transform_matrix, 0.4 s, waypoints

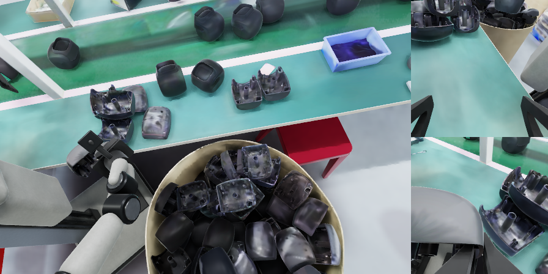R 269 -66 160, -20 91 -38, 98 20 -2, 7. L 85 333 157, 43 -80 -42, -81 -55 22, 90. Camera 408 -480 752, 18 36 -92, 77 -63 -10
right matrix: -0.061 0.979 -0.195 0.269 0.372 0.204 0.905 -0.066 0.926 -0.017 -0.377 0.160; gripper: 0.007
left matrix: 0.404 -0.808 0.428 0.085 -0.241 -0.545 -0.803 0.333 0.882 0.222 -0.415 0.157; gripper: 0.090

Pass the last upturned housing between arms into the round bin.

right matrix: -0.207 0.965 -0.160 0.313 0.628 0.257 0.735 -0.179 0.750 0.052 -0.659 0.144; gripper: 0.000
left matrix: 0.419 -0.709 0.568 0.134 -0.323 -0.701 -0.636 0.445 0.848 0.083 -0.523 0.163
